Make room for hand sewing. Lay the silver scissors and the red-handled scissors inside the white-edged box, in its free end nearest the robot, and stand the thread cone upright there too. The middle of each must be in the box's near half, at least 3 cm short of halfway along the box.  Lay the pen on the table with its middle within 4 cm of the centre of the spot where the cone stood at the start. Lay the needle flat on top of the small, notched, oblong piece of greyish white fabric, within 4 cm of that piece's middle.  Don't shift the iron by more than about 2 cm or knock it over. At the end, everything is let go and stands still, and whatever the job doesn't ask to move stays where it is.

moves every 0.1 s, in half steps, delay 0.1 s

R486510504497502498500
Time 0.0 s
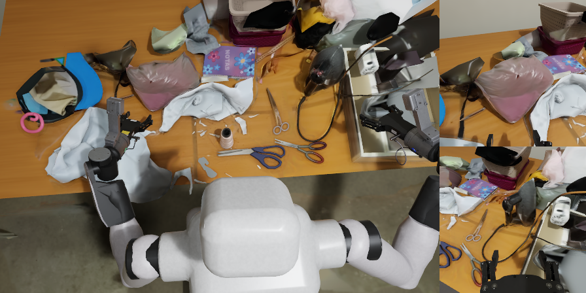C572 R616727349463559572589500545070e623732238 L430760361517559579598499479070e440749235

R472520509490502497500
R443538518483504493485e520484514
R426550525478506490485e526480527
R404568523470504488477
R398572529468504487485
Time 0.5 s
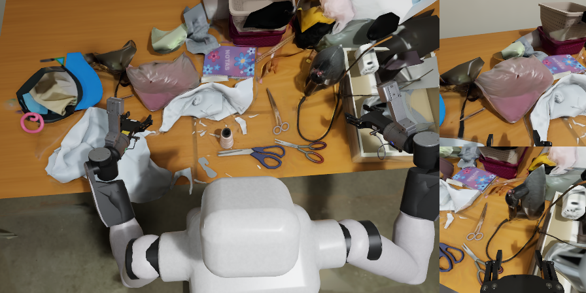C572 R605735354469568566591502540054e627729241 L430760361517559579598499479070e440749235

R391602530457510482479e596358598
R371628528447514479487e579356656
R365648527443516474492e538410692
R372662522439520470500e489470713
R379672518437522464500e448506719
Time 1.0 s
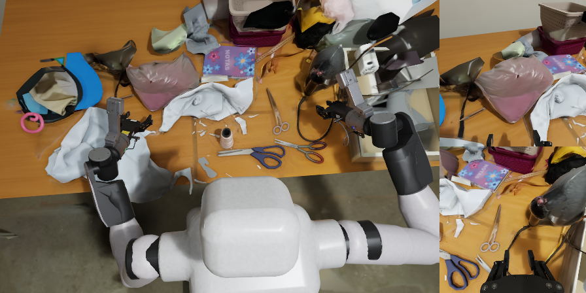C572 R583746363470577557592507539031e636716257 L430760361517559579598499479070e440749235

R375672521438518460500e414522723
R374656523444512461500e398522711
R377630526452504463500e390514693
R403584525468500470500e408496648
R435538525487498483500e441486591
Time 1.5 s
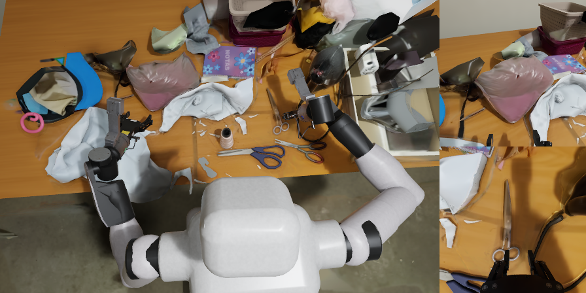C572 R562775366489595528597504526031e624721287 L430760361517559579598499479070e440749235

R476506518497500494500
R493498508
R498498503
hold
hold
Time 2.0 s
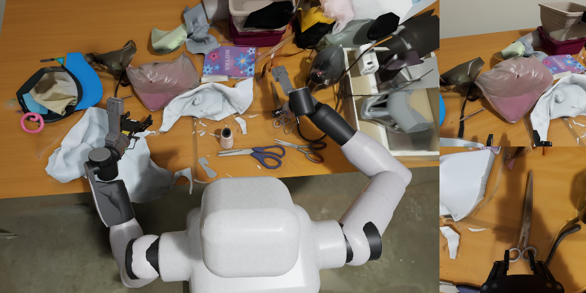C572 R556778369494597524597500526031e617719297 L430760361517559579598499479070e440749235

R503506515502504501500
R508514530502510501500
R508526542499514502500
R506538550499512502500e480486530
R500536537500506500500e490476526
R506528522
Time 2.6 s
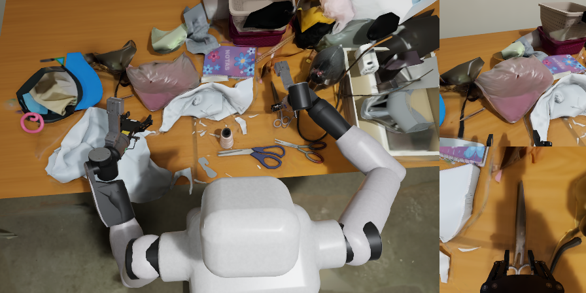C572 R558785377495597525598501518031e614719300 L430760361517559579598499479070e440749235

R498520508
R497514501
R498510499e505482507
R499512497e508478509
R504506500
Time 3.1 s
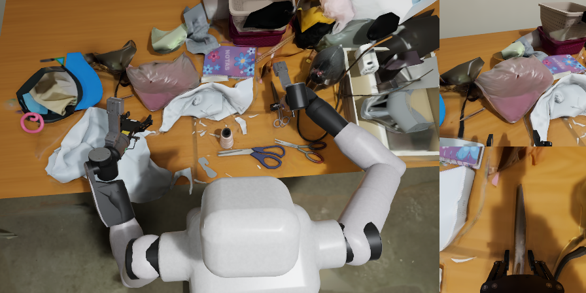C572 R557788379495596526598500518031e613717303 L430760361517559579598499479070e440749235

R505504499
R505504499
R505504499
R505504499
R505504499
R504504498
R504504498
R504504498
R504504498
R504504498
R504504498
R504504498
R504504498500502500491
R504504498500502500491
R502504497498500499494
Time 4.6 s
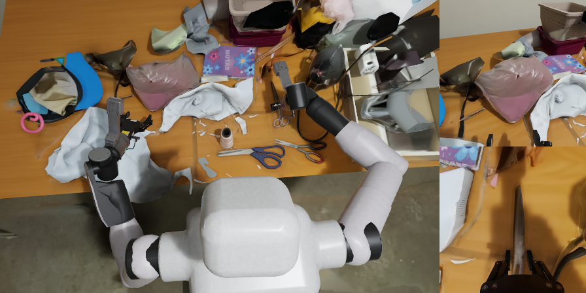C572 R558789380496596526599500517025e614715303 L430760361517559579598499479070e440749235

R498502496
hold
hold
hold
R499502497499500502479
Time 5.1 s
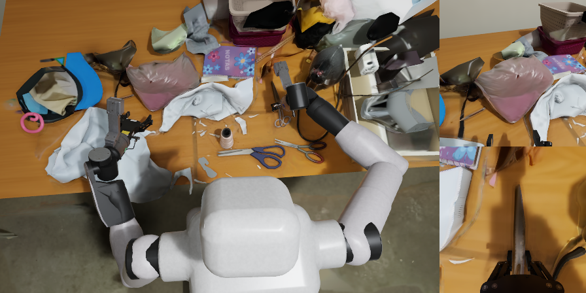C572 R558789380496596526599500517022e614715303 L430760361517559579598499479070e440749235

R499502497499500502479
R500502500500500500480
R500502500500500500480
R500502500500500500480
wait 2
R501484498
R501470498
R501444494e520462505
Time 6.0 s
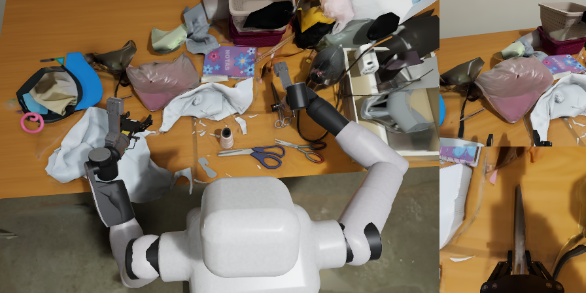C572 R558788378496597524599500517021e614715303 L430760361517559579598499479070e440749235

R502424492e529450505
R508430498
R506448501
R501470503
R499482506e505484503
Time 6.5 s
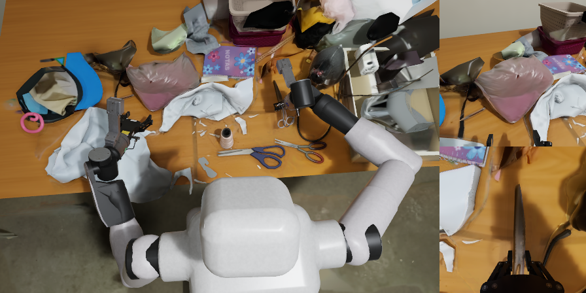C572 R559777374496597524598500518021e619708303 L430760361517559579598499479070e440749235

R500488509e502486504
R500488509
R500488509
R500490507
R499492506
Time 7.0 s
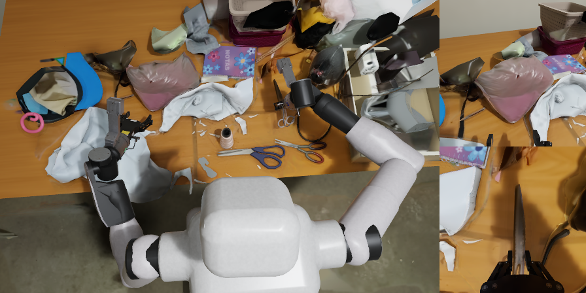C572 R559776375496597525598500517021e619706304 L430760361517559579598499479070e440749235

R498494503
R499496502
hold
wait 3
R499494490501490498490
R500488479501480498490
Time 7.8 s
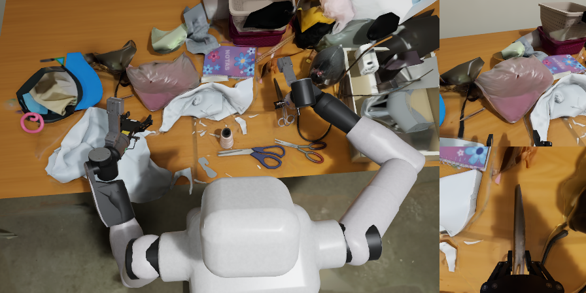C572 R559775375495597526598500518021e620705303 L430760361517559579598499479070e440749235

R503478463502464497490
R505470450504452493490e539464476
R513466441504442493490e545460466
R525466440503436490490
R551464435506438490490
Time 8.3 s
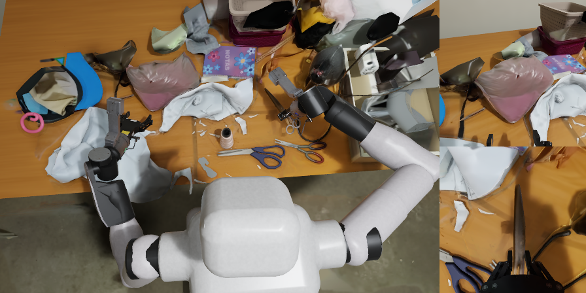C572 R559769364489596525582495556020e628699297 L430760361517559579598499479070e440749235

R572460431509438489490
R611462430511436488490e573420376
R643468427511432488490e572432341
R675474427510432487490e562452319
R698482424508434486490e548470311
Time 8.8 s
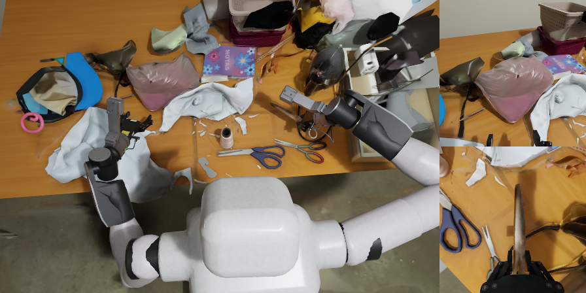C572 R573761355482594529552484584020e640686280 L430760361517559579598499479070e440749235

R716494428501448482490e530480331
R718502438496468484490e514486367
R680502471497490494490
R646500491499492497490
R647504492499492495490
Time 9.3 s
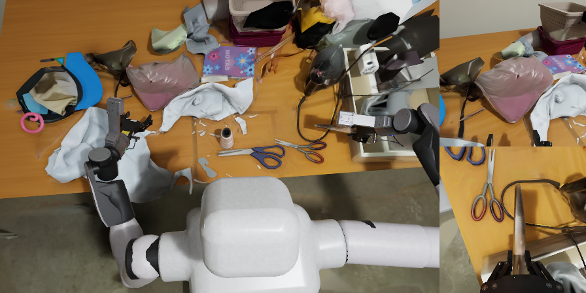C572 R615759345479595524519479596020e645682252 L430760361517559579598499479070e440749235

R647502492500492496490
R646502491499492497490
R647504489498492496490e501490522
R643504492498492496490e501492538
R642508489498490496490
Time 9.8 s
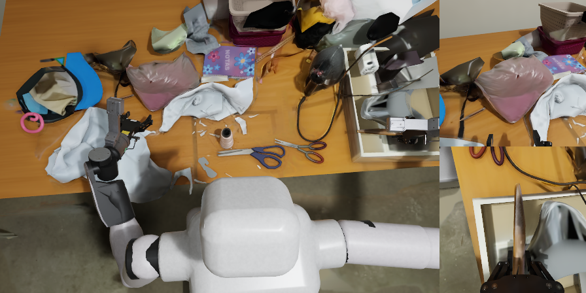C572 R651758343480595523507478597020e645681253 L430760361517559579598499479070e440749235

R634524491491490495490
R623538499486490492490
R569576507473490487490
R525606509462492485490
R493594512474492492490
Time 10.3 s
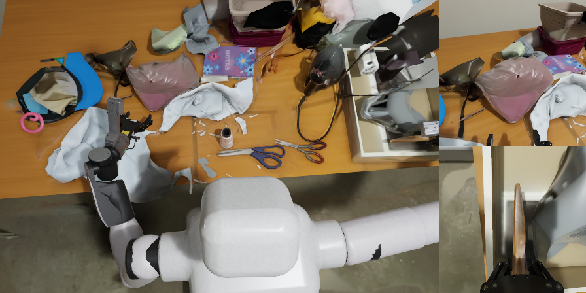C572 R679769341486599507496492600020e642686273 L430760361517559579598499479070e440749235

R494572506490498497490
R503552495498502499505
R501542494
R500524496498500499514
R499510497498500499510
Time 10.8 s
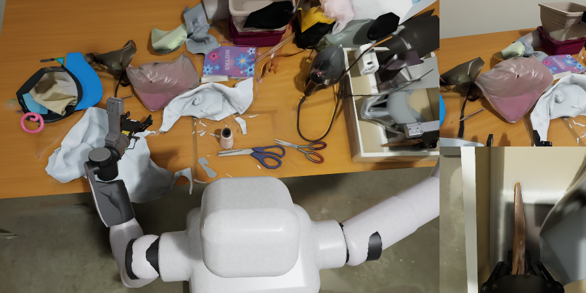C572 R678783343488599500494499600022e636694287 L430760361517559579598499479070e440749235

R498504499500500500507
hold
R501502498
R502502497
hold
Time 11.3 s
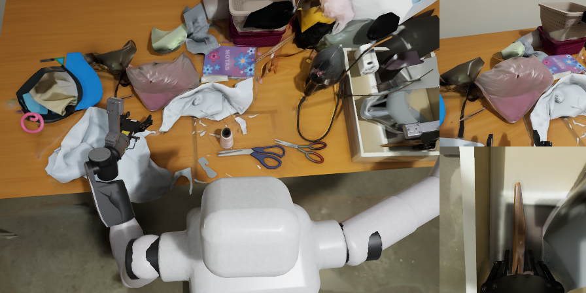C572 R678783343488599500494500600031e636694287 L430760361517559579598499479070e440749235

hold
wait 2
R500482500500502500500 L510502494498508503500
R500466500501504498500 L520504489497514505500
R496432500510504499500 L536508477496528511487
R490408497516506500500 L550512469494538515487
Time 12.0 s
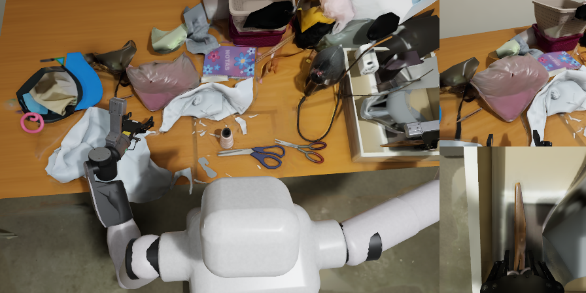C572 R678779342489599500496499600031e638691282 L433760359521560577596502472068e436747234

R460400489523508504500 L561516461491546520480
R426406488527506509500 L570518457489552524487
R392442487517504507506 L572520454489556524480
R378476492504504505506 L572520454489556524486
R363494498497502505500 L571522456491556525479
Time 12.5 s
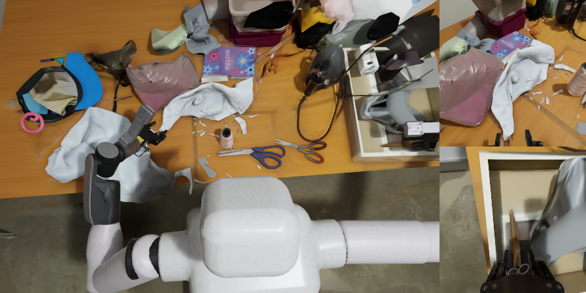C572 R661761339486598516504485599034e645681256 L450764349540571558574513434040e420737232

R366494497497504505500 L573518457491558525486
R365494499498504503500 L574520455491556525481
R368496498498502503500e498484499 L573520457492556523488e444440565
R365502499498502503500e500488512 L581522452490558522493e455446575
R370518490494504503500 L577526450492556526500
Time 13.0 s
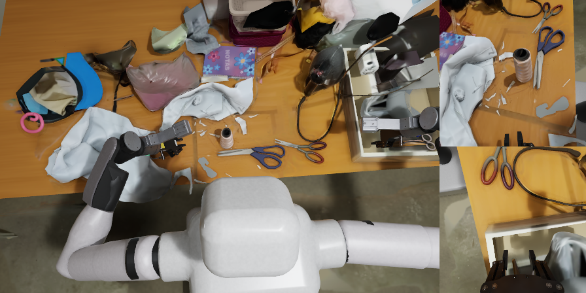C572 R628760340483597515511487599036e645679252 L470769337547584528529516406013e407726244

R363528493494504506500 L586526450492556523500
R365532499494506506500 L593524450491558520500e514496600
R370544495491510508500 L594524452491556520500e518480614
R373550497490512510500 L587526453493556524500
R392552496491510508500 L576522460494548519500
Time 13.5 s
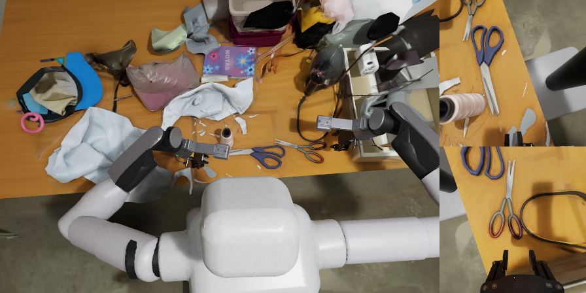C572 R596769339480597511522494597036e645683262 L491777323535594499477508403013e408722267

R405550497493506508500 L563520467495542518500
R435538497494504506500 L541516480497530514500
R454526497495504504500 L529510486498520508500
R479512500 L512504495500508504500
R492504498e498514503 L504502498e503488511
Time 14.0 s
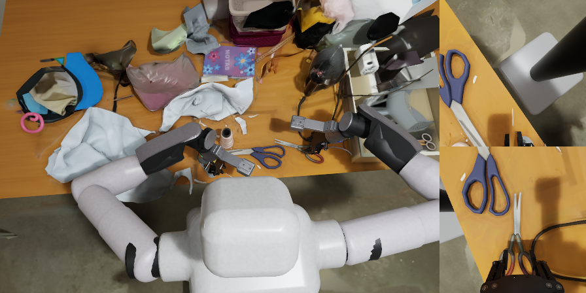C572 R579778338475597508528500596036e642689273 L503781316523597487451500413013e415715287

R499500502e498512499
R497504498
R497502498
hold
hold
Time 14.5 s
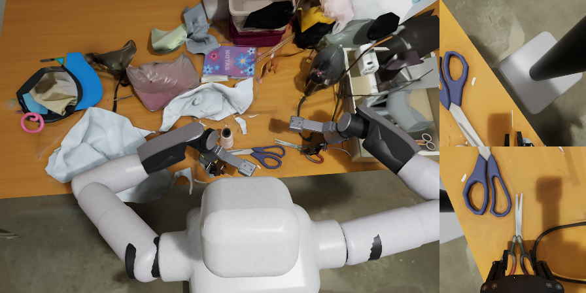C572 R579778338475597507528500596036e642690273 L504781316522597487451500413013e415714288

hold
hold
hold
hold
R493512500 L514512492500502500500
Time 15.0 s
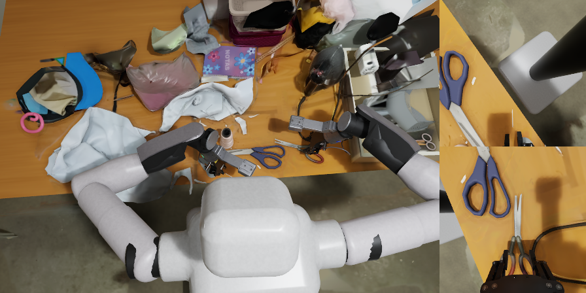C572 R579778339475597508528500596036e642691273 L503781316522597487451500413013e416714288

R487522502 L528522484500504500500
R480532502 L530532480
R478538501498502499500 L523536483498504499500e512492519
R484532500 L510528490e504478521
R489526499 L497516501
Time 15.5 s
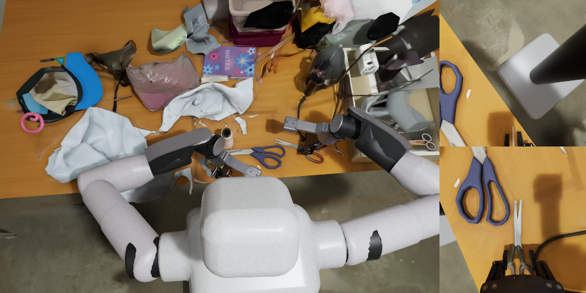C572 R575784340476597508529500596036e641694276 L509788313523596486449500414013e418715290

R496522500 L499510502
R497520498 L501510498
R499512497 L503508499e502482513
R499504497 L501506498e501482514
L496506500
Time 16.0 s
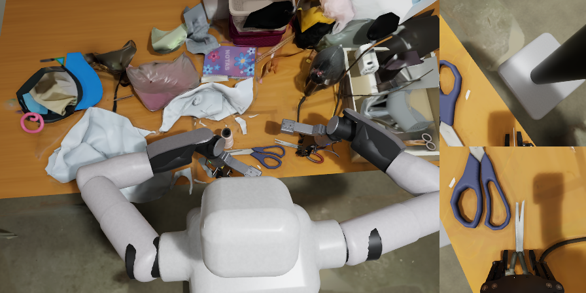C572 R574788339476597507529500596036e640696278 L509789313523596487449501414012e418712293

L497506498
L497506498
L497506498
L497506498
L497506498
L497506498
L497506498
L497506498
L497506498
L497506498
R500502500500500500494 L497504498
R502502501500500500494 L497502498
R502502501500500500489 L497504498499500502494
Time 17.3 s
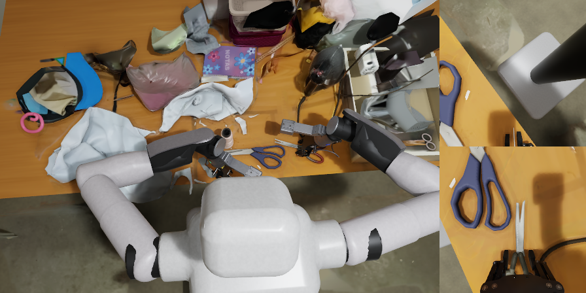C572 R574788339476597507529500596033e640696278 L509789313523596487448501414012e418711294

R502502501500502500492 L497506498499500502494e499478513
R500502500500502500489 L498506499e500474516
R502500501500500500493 L495504504
R502500501500500500476 L496504502502500501496
R502500501500500500476 L499504502
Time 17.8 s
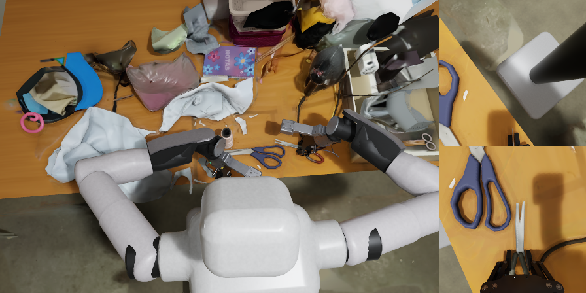C572 R574788339475597508529500596024e640696277 L509789313522597486448500414001e419708295

R502484501500500500477
R502468501 L500504500e501484510
R506446501 L500486500e499472513
R514432499 L497468501
R516442500 L500458500
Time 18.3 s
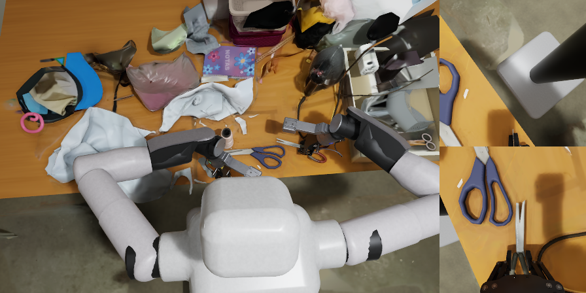C572 R575782338475597506529501596024e641694276 L508788313522597487449500414000e418705297

R513456501 L501458503
R506478501 L502474501
R502490504 L503488502
R497496501
R497496501
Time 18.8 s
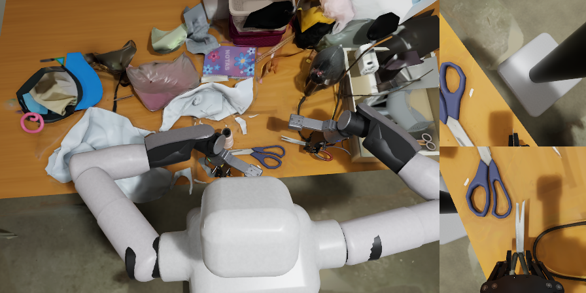C572 R578775338476597507530500595024e642690273 L508783313522597487449500414000e418702297

R496496502
R496496502
R497496501
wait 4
R512488500505498499490 L496500500500502500500
R525474500511494497490 L492498502
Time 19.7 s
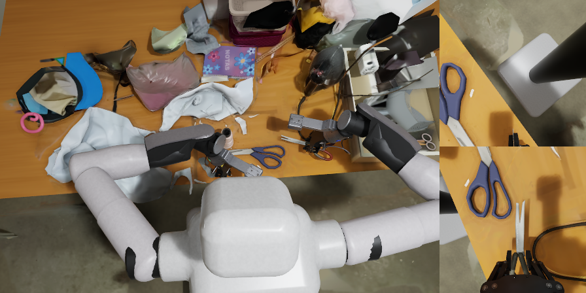C572 R578774338475597508529500596024e642689271 L509782313522597487448500414000e417701297

R551456504521490496490 L486498504500506500500
R570444503526488494490 L484498504500508500500e494474503
R600444502523488492490 L478498506500508500500e493468505
R616448502517490494490 L473496510502510501500
R632466502508494493490 L471496511501512503500
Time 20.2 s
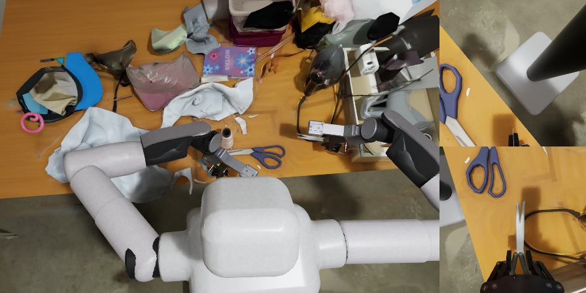C572 R593763338477595522517482597024e645679257 L506781313522596485443500418000e416697297

R639482503501496494490 L469496510501512503500
R640494504500496496490 L465498512500512500500
R640500504500496496490e496476491 L461498512500510500500e485466494
R640504501498498496490e498480503 L457502515501510503500e487462495
R637506498498496496490 L456502516501510503500
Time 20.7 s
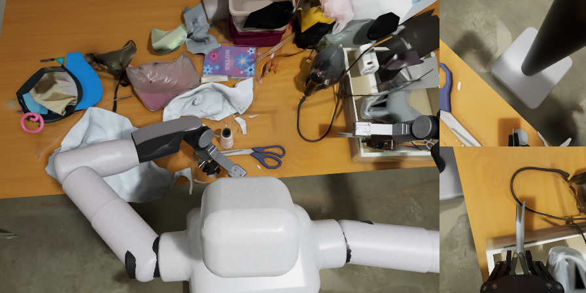C572 R626759340478595523509478597024e644672248 L498780315520596482434500425000e413692296

R637506498499496495490 L464506511500510500500
R635504501499496495490 L467510509502512501500
R631504504499496497490 L479516500501508503500e501482503
R630504505499496497490 L491520495e505484507
R616526506490494494490 L500520493
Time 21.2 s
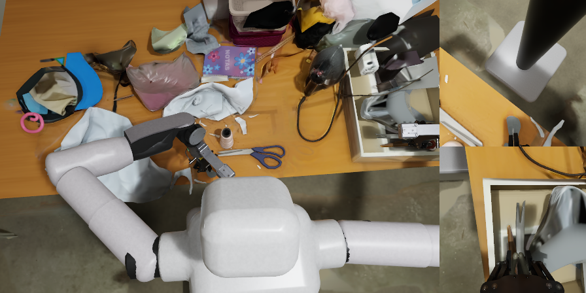C572 R659759339480596520502480598024e644676255 L491781317518597481428500431000e411688295

R600546511480494491490 L504518493
R546574520475494491490 L503516495
R507590525474496492490 L502516497
R490576517484496496490 L501514498e505492507
R498550512 L501514498e507490508
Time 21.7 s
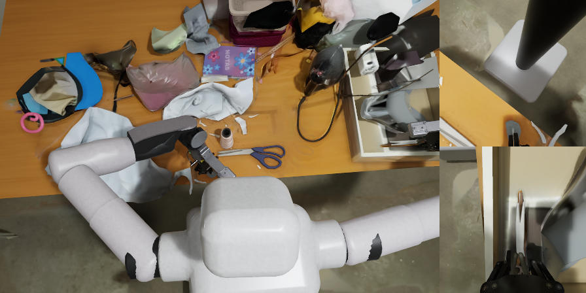C572 R675775341487599501496499600024e641690276 L492785316518597481427500431000e412688296

R502538501500500500505 L497512501
R500536496 L498512499
R499522497498500499514 L498512499
R500510496498500499511 L498512499
R501504498500500500507 L500508500
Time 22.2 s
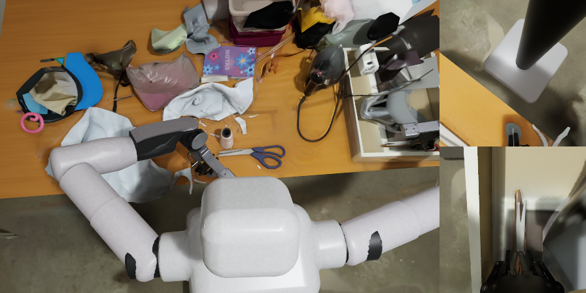C572 R675782342488599500496500600031e639693281 L492787315517597481427500431000e413688297

L501506498
R501504498 L500504500
R499504497 L498504499
hold
hold
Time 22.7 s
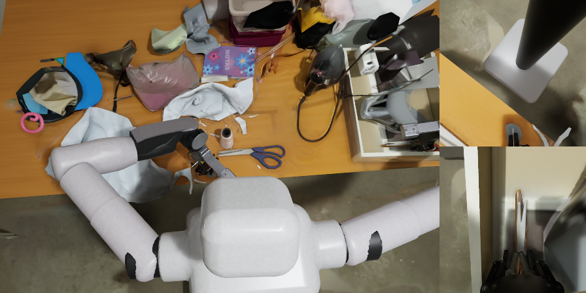C572 R675782342488599500496500600035e639693280 L492787315517597481427500431000e414688297

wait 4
R500480500 L500498500500500500514
R500462500504502498500 L500496500500500500508
R495428501513504498500 L500496500500500500508
R490406497518504501500 L500494500
R454404492522506506500 L500480500
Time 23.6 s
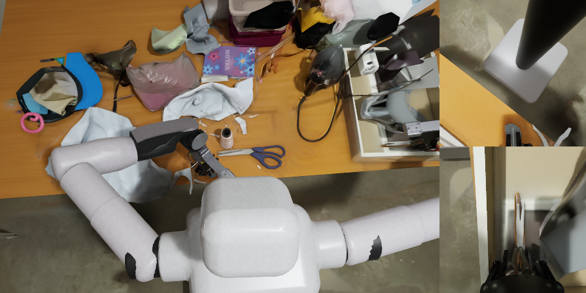C572 R674773341489599505498495600035e642688272 L492788315517597481427500431009e413688297

R419412488524506511500 L499466502
R388440487512502511512 L488450514502494497500
R378466488501502510512 L476440521502488497500
R363478498498500512516 L451446541504470493513e455466446
R368476498499500511509 L432458558506454490513e443476426
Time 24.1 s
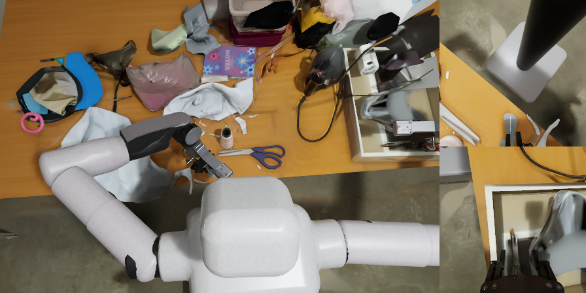C572 R650758339480597516505485599047e645677253 L489778318521596482432501426012e409684292

R368476498499500511513e498478487 L411470567505444487508
R368478498499500511509e499478495 L407474569505442487500
R369488492497500510515 L404476574507442488510
R365490494497502510510 L405478573507444488510
R365490499498502512506 L404480572505446487507
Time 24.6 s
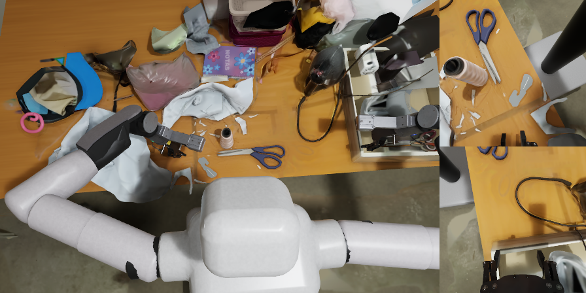C572 R616754338471595515509488599067e645675252 L468771334536593500474510404027e397682273

R360490503498500512500 L405482570505446487500
R361492506499500511500 L402484571504448489500
R357492508499498513500 L403486569503452490500
R360496507499498513500 L402488571503452490500
R360498507499500513500 L402490571504452489500
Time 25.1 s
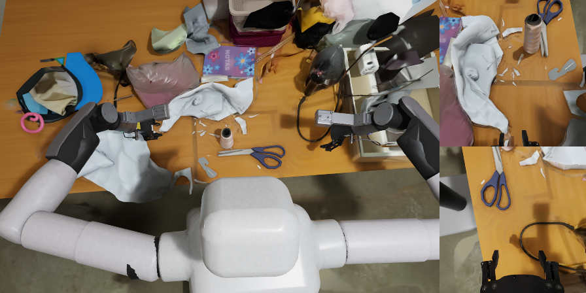C572 R583753339462592513514492599070e645681261 L444767351541589521520514403031e394682264

R358498506499500513500 L402492571504454489500e500516496
R358496506499500513500 L402494571503454490500e501518503
R356496505499500513500e464584583 L409504575503456490500
R356498505498500512500e450596584 L416514579503458490500
R353504499496500516500 L427526583501468494500
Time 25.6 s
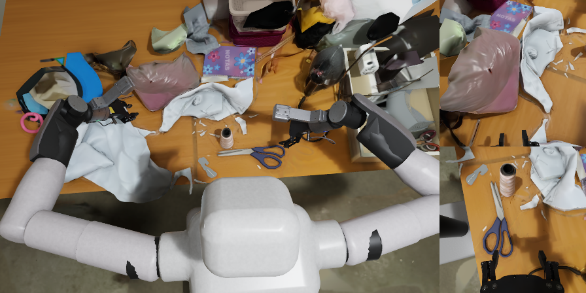C572 R549753342454588513518494598070e639695279 L421766370537583541558513420031e395686266

R357502501496500516500 L436536583502476497500
R373498504497500514500 L456536574502484497500
R388498503498500512500 L463534562500486496500
R421498501498500508500 L477524544499490497500
R445498499 L485516531501494498500
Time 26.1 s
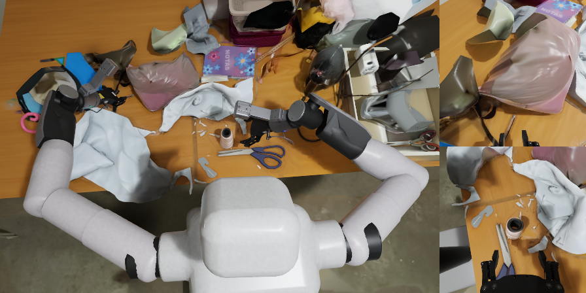C572 R519753343445583512520499598070e624713295 L407774388532582548572512432031e401692280

R474500501 L497506514e510518510
R489498503 L500502504
R500498504
R498498503
hold
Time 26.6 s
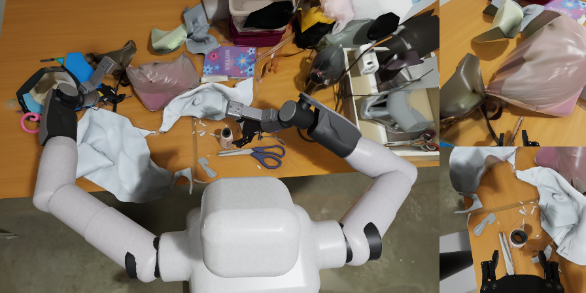C572 R514753342444582511519500598070e619716298 L406776391532581549574511433031e404695284

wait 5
R489518503 L503518506
R479536504 L507536511
R467554502 L510544510
R461564503499500502500 L507542508
R465556501 L501536505
R474544497 L501530503
